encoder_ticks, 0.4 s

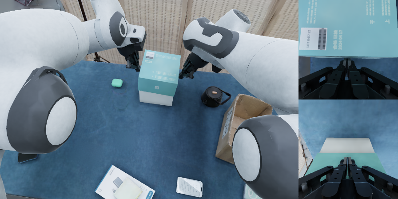R joints 7 42 4 -82 28 126 38, 718 -46 146, 1 42 -91, -100 -1 -2, 1. L joints -2 38 -2 -85 -19 124 52, 717 150 158, 2 -29 -96, -100 -1 -2, 1. Camera 155 -2 785, 54 10 -84, 17 -99 -1
2124,2529,2091,1111,2365,3482,2475,1,2021,2482,2029,1077,1831,3461,2639,1

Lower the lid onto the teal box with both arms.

2163,2551,2071,1150,2324,3468,2532,0,2055,2517,1999,1095,1779,3455,2679,0
